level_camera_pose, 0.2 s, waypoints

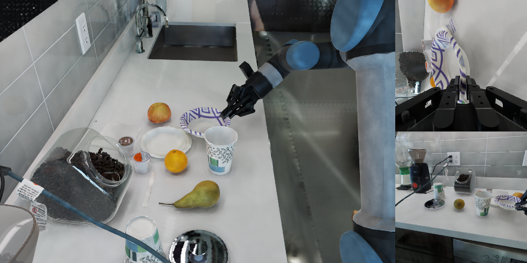R 91 592 913, -73 56 -38, 50 83 25, 10. Camera 666, 0 58 81, 100 0 0
R523648478427556462550583525010

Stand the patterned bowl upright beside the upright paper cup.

R542654478423556471553583519009
